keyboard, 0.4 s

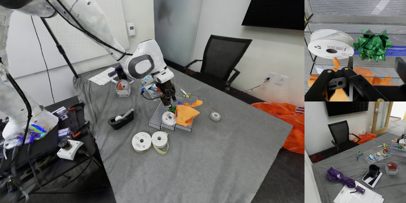R 95 430 442, 36 91 -20, 43 3 90, 69. Camera 537, -4 67 74, 100 6 0

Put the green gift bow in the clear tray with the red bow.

> d8 f14 w3
